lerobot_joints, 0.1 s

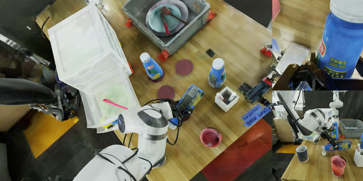R joints 8 38 -12 -112 -79 154 101, 657 -97 69, 35 -54 -77, 57 77 -28, 66. Camera 467 -203 979, 26 35 -90, 11 -94 -33
{"j1.pos": 8.5, "j2.pos": 38.1, "j3.pos": -12.2, "j4.pos": -112.0, "j5.pos": -78.6, "j6.pos": 154.1, "j7.pos": 101.1, "grip.pos": 79}

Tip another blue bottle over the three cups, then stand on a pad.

{"j1.pos": 0.8, "j2.pos": 38.0, "j3.pos": -3.7, "j4.pos": -109.1, "j5.pos": -59.6, "j6.pos": 148.8, "j7.pos": 71.4, "grip.pos": 32}
